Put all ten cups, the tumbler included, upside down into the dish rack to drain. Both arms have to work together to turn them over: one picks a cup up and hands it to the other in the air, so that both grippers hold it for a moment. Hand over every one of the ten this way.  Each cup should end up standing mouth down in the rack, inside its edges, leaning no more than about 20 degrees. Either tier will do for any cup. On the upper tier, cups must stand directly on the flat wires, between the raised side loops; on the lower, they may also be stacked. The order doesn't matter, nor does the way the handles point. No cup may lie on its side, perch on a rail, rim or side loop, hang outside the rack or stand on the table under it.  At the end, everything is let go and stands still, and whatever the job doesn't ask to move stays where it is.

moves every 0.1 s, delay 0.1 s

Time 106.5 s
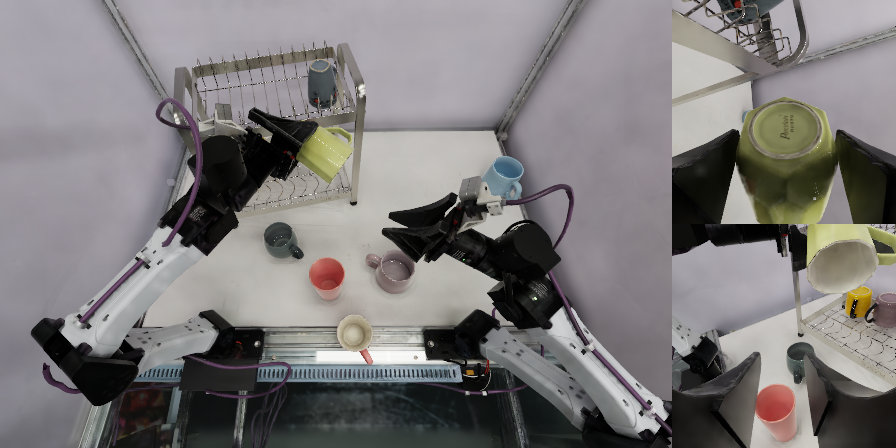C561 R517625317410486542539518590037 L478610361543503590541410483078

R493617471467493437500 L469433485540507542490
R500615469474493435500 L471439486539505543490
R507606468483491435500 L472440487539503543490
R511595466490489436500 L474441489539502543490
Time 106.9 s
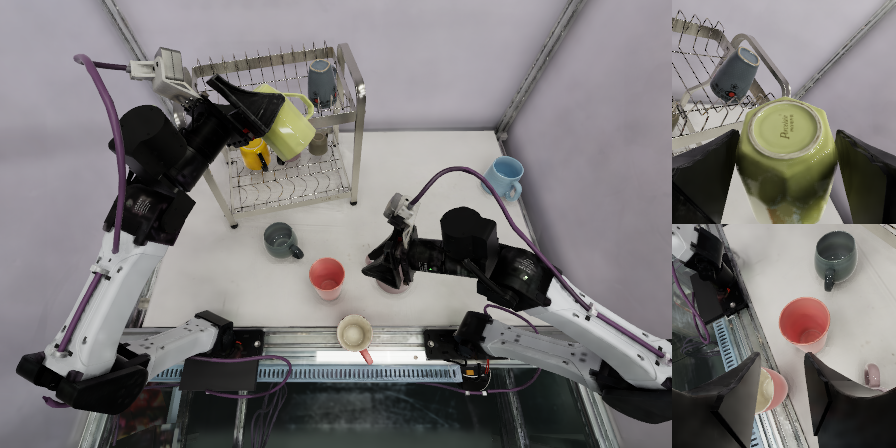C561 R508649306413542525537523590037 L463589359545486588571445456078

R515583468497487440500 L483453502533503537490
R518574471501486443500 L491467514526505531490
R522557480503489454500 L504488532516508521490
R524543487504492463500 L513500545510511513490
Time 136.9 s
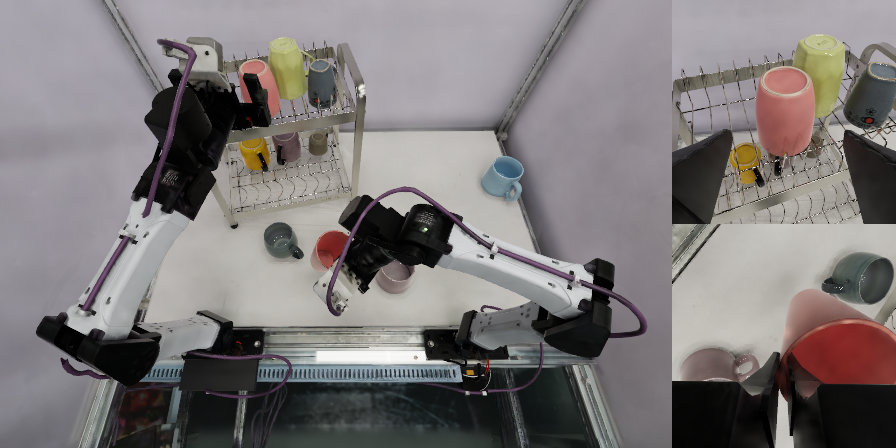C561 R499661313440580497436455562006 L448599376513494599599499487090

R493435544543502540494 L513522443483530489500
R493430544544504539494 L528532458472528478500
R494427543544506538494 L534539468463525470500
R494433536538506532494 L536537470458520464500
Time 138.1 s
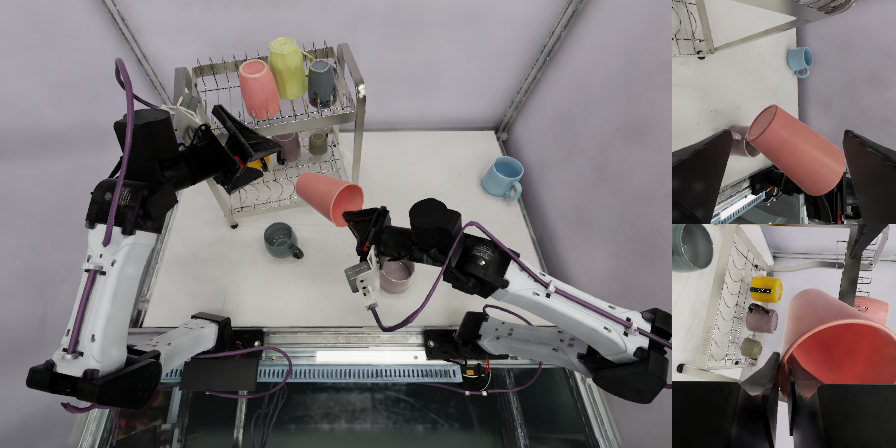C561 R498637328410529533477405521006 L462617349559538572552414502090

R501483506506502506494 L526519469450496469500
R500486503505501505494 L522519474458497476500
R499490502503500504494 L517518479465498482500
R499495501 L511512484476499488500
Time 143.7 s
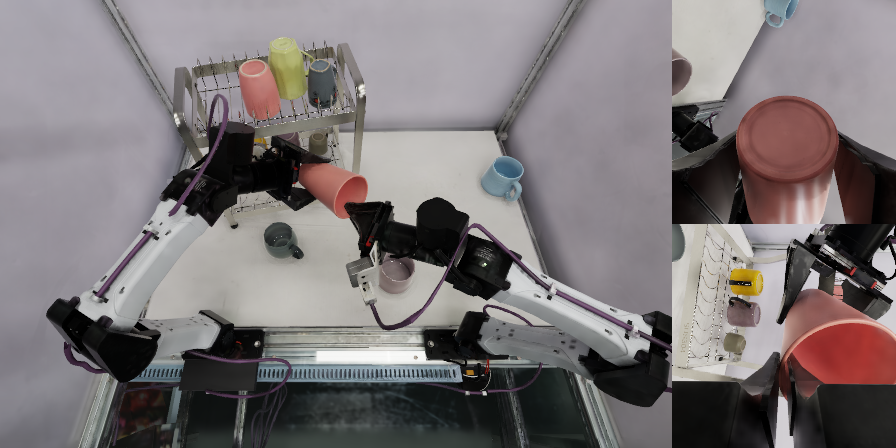C561 R499633330410521537484403516006 L488631349571549550519417553068

hold
hold
hold
R499500500501499499524
R499500500501500499524
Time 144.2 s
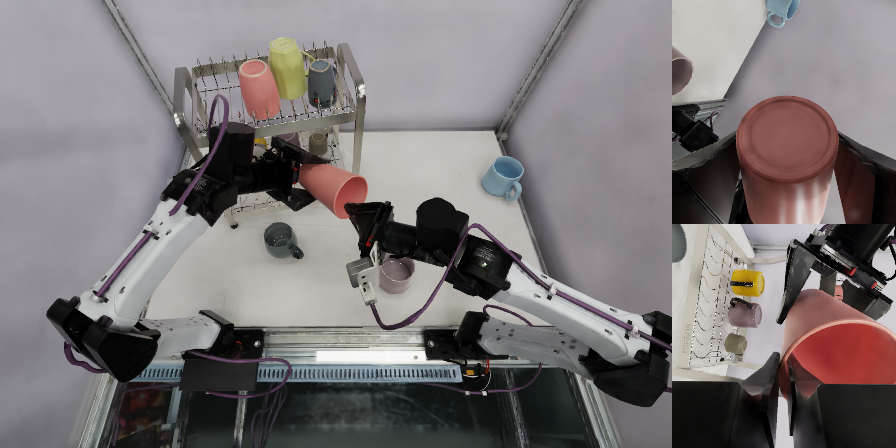C561 R499633330409522537484403517007 L488632349571549550519418554068

R499500500501500499522
L501492502503500499490
R501500502 L501489502505500498490
R501500502 L501488502505500498490
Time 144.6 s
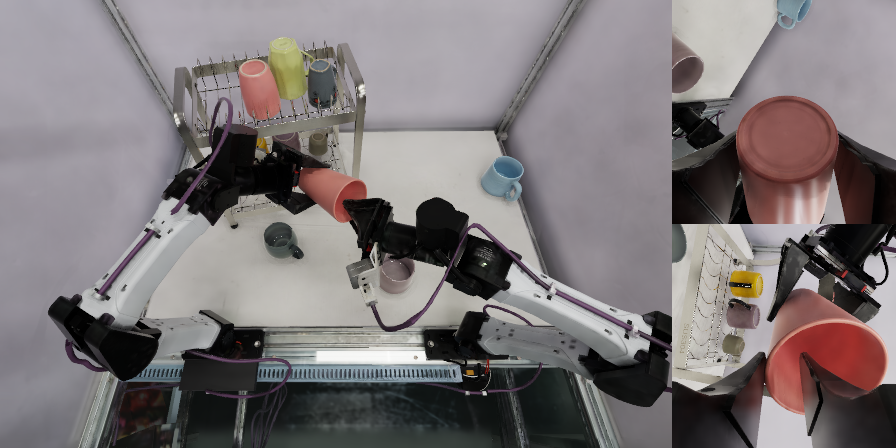C561 R499633330409522536483403515029 L488634348570553547521421557068

R501500502 L501489502504500498490
R503499500 L501489502504500498490
R505498498 L501491502504500498490
R514495487 L501494502503500498490
R524492478 L500497501
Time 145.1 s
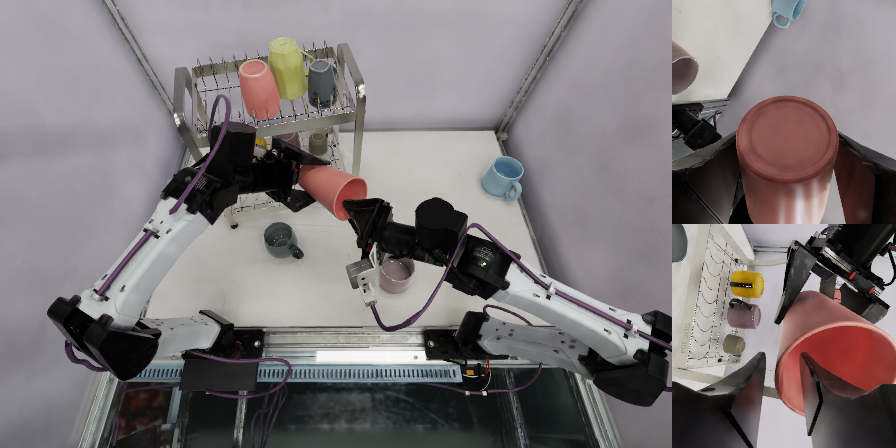C561 R499634330409523536482403515029 L488632349571551549520419555068

R528493472496502501500 L494492500507500501490
R528498473492504500500 L488487500511500504490
R518508485490505498500 L474473501524500509490
R510513495491505496500 L462460503535500514490
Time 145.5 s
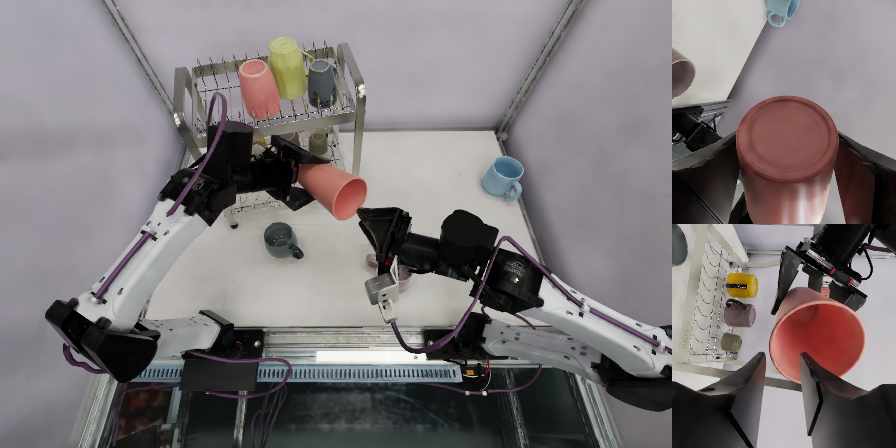C561 R506629321408519535485402515029 L487630349572548551522415549068

R494522510482511496508 L451451506544498520490
R480531519472516496508 L446448506547497525490
R463542529462522497506 L446452505546495530490
R456552535457527497500 L447458507544493533490
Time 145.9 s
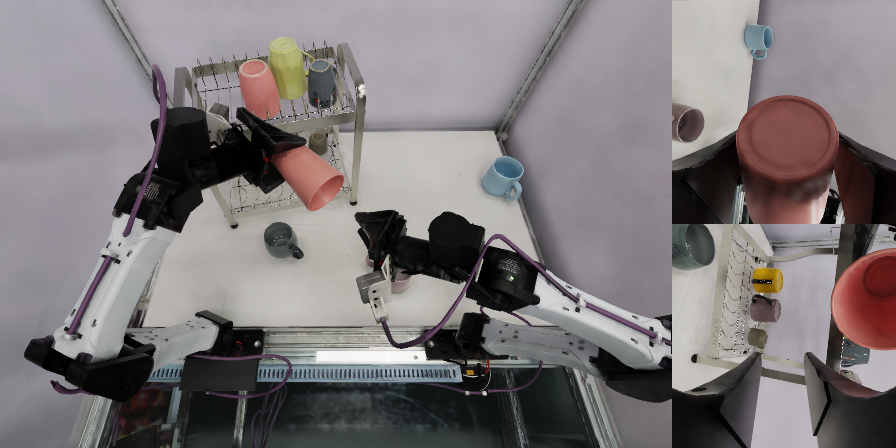C561 R503636323413530538481407532037 L475611349565530569534406508068

R455553538456533499500 L447463508541490536490
R456549536457536501500 L447465509539487538490
R456542536461539503500 L446463509537485539490
R456543536463541503500 L445461509537483540490
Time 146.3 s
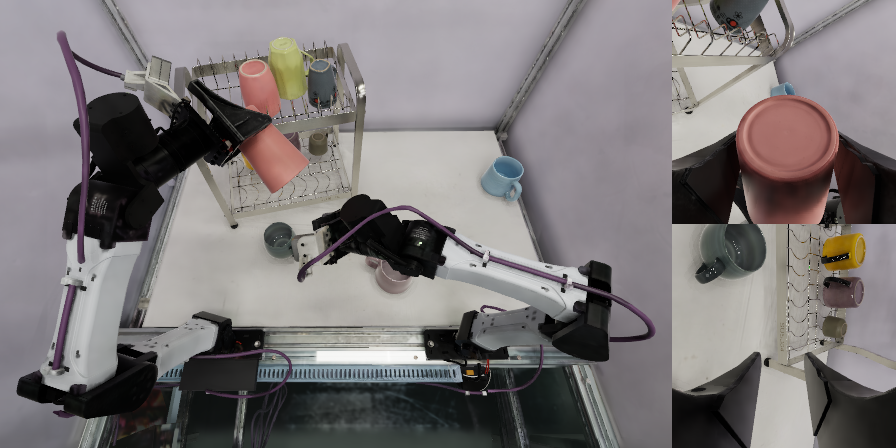C561 R485655335428555543488430571037 L460595350553512584561426472068

R457547535465543502500 L444459510535480541490
R459550535467545501500 L445458510534478542490
R464549534471546500500 L449460516530479538490
R469548533474546499500 L452464522527480535490
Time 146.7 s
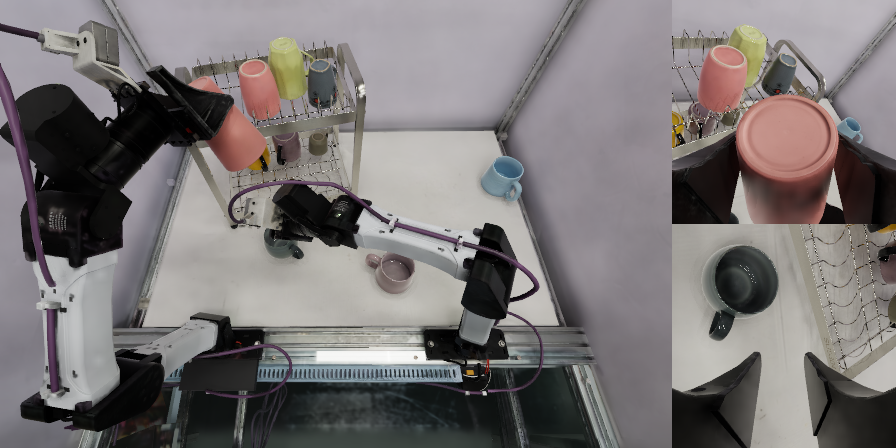C561 R464672347447571546522459589037 L444578350536493593589471464068

R482538524480538498500 L461480539519486525490
R494528516484531497500 L471493551512492517490
R509515506490521496500 L480507565505498510490
R514502501494514497500 L487517570500503506490
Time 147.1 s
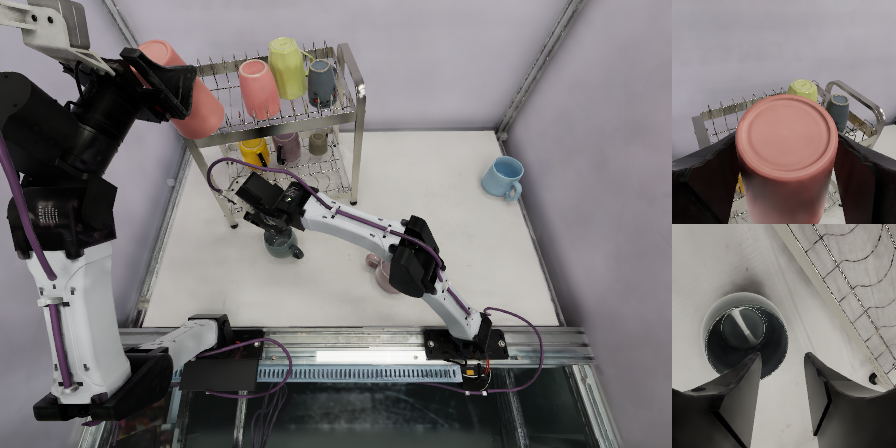C561 R454683354460579547546473585037 L434571357526482595596495472068

R516498499497509497500 L490519569499506503490
R513497501499506498500 L490517565500507502490
R510495502500505499500 L491509558502507501490
R509494503500504499500 L491502554504507500490
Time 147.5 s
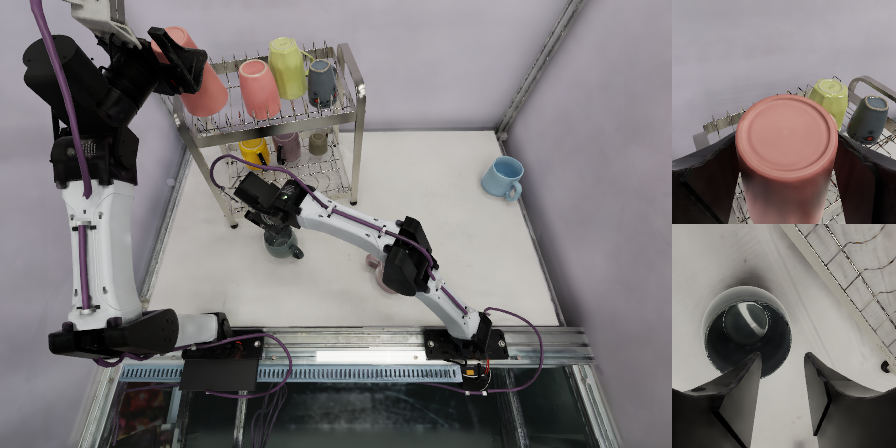C561 R456684353465581546551475583037 L430580381531488594595496469068

R508494503500504499500 L491500553504507500490
R506494503 L491503554503507499490
R502493502 L491506549502506499490
R500496501 L491508544501505498490
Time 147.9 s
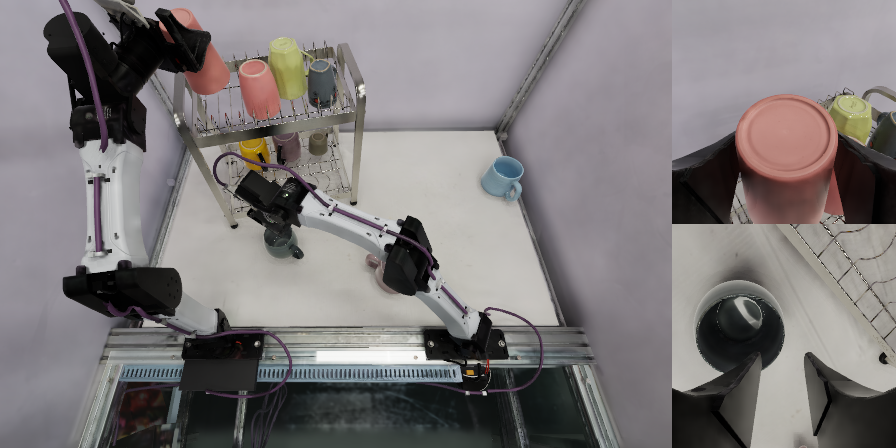C561 R458684354467582547553475581037 L428581398537485592593499462068

R499497499 L492507530500503498490
R499498499 L493503520
R498498499 L494500509
R498498499 L494499504
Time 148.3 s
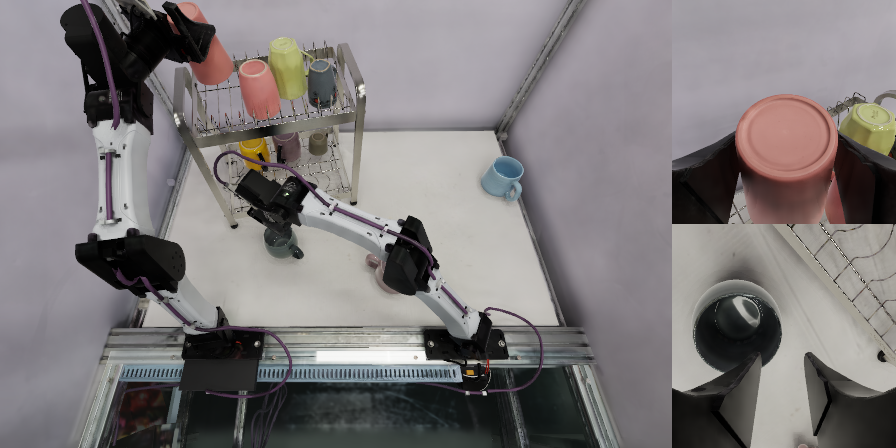C561 R458683354468582547554475580037 L427583408540484590591499459068

R498498500 L494501503
R499499499 L493504504
L493505504498500498490
L493505504498499498490
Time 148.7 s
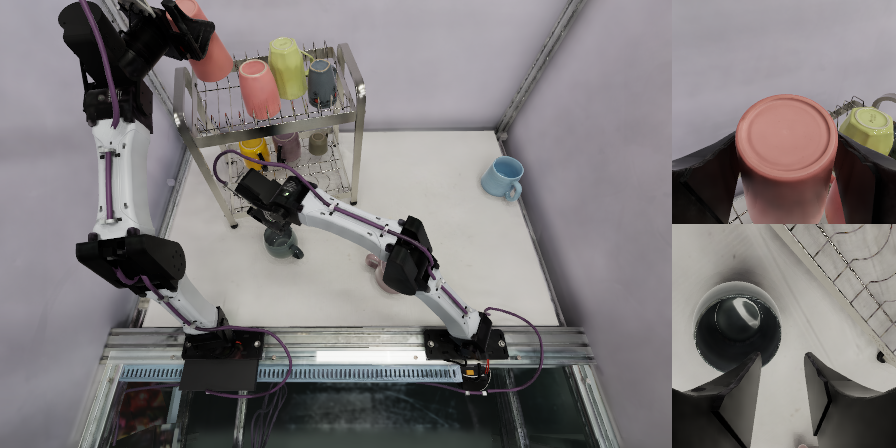C561 R458683354467582548554475580037 L427582408541483590591500458068

L494505505498499498490
L496505505
L498504504
L498502502
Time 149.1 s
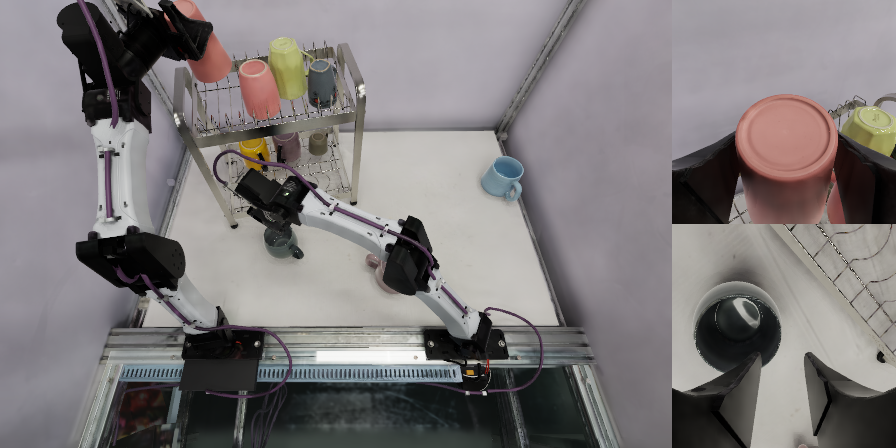C561 R458683354467582548554475580037 L426583408541484590591498458068

hold
L499498499
L500498499
L500498499
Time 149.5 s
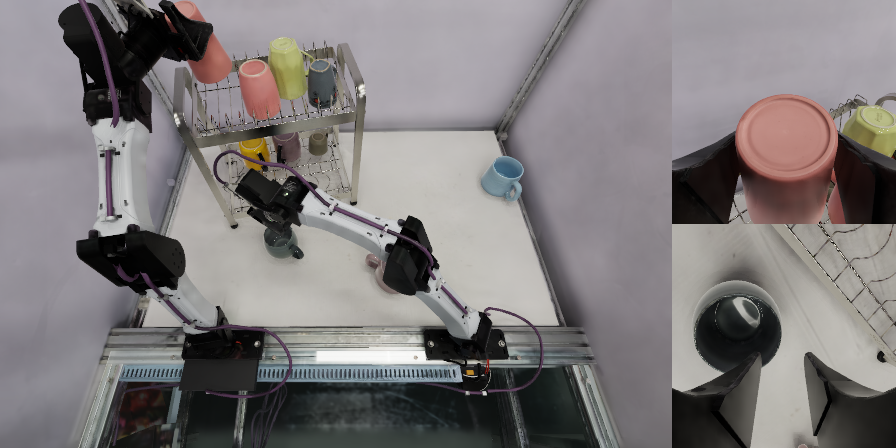C561 R458683354468582547554475580037 L425583409540484590591497459068

R499498500
R499498500
R499497500
R499498500
R499498500
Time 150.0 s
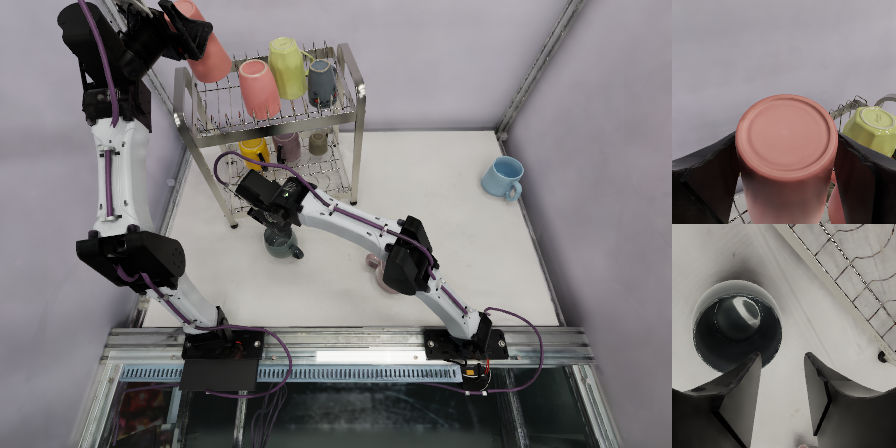C561 R458684354468582547554475580037 L425583409541484590591498459068

R499498500
R499498500
R499498500
R500498500
R500498500
R500498500
R497503501 L501505501499500501490
R496507503 L501509502498500501490
R494519507 L503521505495500502490
R493531510 L504532509492500504490
R495532509 L504532509492500503490
R497536509 L503539511490500503490
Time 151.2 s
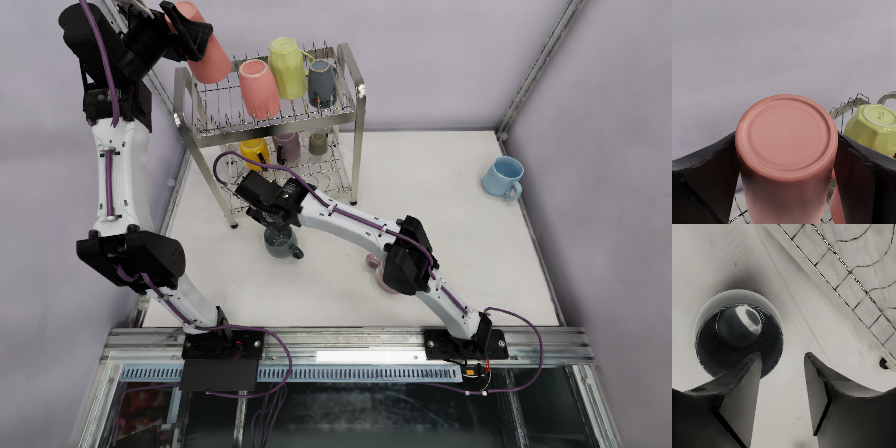C561 R456685355466581548554475580037 L425584409540485590591499459068

R498534511 L504541512490500503490
R499537511 L505542512490500503490
R501537509498499496500 L506538511491501503490
R501535507498499496500 L506535510492500502490
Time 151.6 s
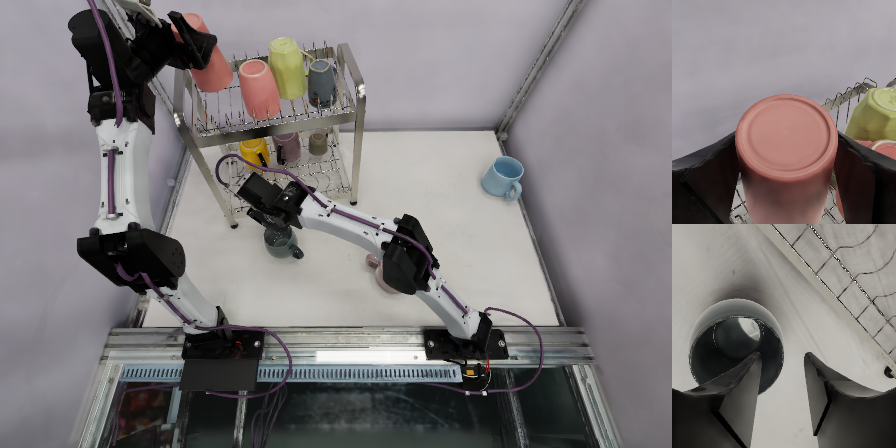C561 R455688357464579549555475580037 L425590410541491591591499459068

R501534505498499496500 L505533510493500502490
R501533504498499495500 L505533509493500502490
R502532504497499495500 L505530508493500502490
R502531504497499495500 L505527508494500501490
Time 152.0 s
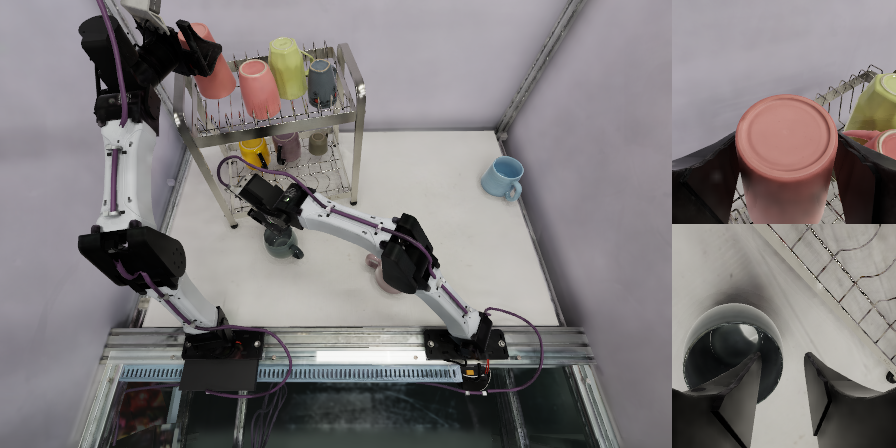C561 R455690358464579550555475580037 L425595412541495591591499459068

R502531504497499495500 L505525507494500501490
R503531504497499495500 L505527507495500501490
R503531503497500495500 L505527507495500501490
R503532503497500495500 L505525506495500500490
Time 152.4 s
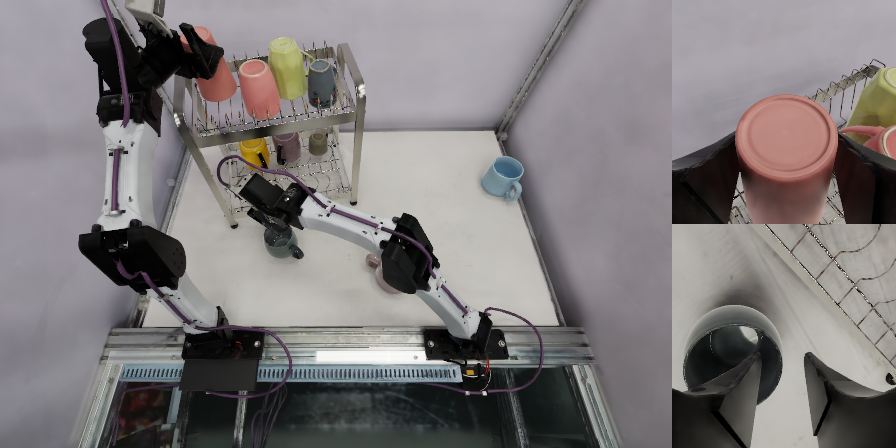C561 R455689358463579550555475580037 L426599412541498591591498459068

R503532503497500494500 L504517504
R504530502497500494500 L505512503
R504523501498500495500 L505511503
R503508500 L505511503
